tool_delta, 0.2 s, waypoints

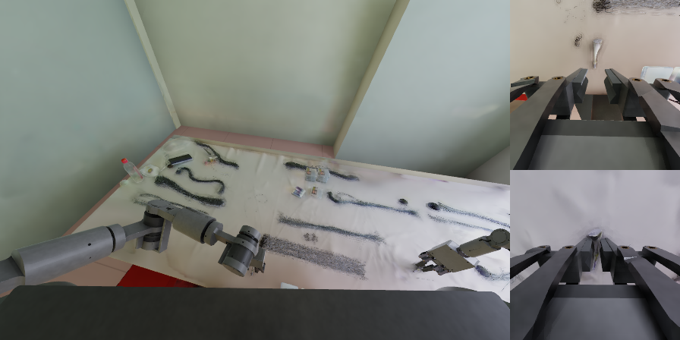R 791 869 200, 0 100 0, 48 0 -88, 12. L -13 779 174, 1 100 -1, 97 -1 -24, 25. Base. Camera 892, 0 72 69, 100 0 0

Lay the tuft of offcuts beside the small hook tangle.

R500498486501500500488 L502505498497500500501 B500500500
